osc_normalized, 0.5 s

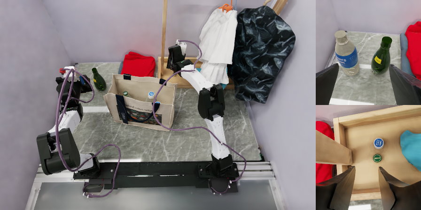R 599 -113 146, 82 -7 -57, -14 -99 -9, 43. L 417 397 227, 99 12 -10, 12 -99 2, 86. Camera -175 13 970, 51 -2 -86, -1 -100 2

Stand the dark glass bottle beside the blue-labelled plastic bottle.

[0.000, 0.000, 0.000, 0.000, -0.003, 0.000, 0.00, -0.003, 0.006, -0.002, -0.004, 0.007, 0.008, -0.99]
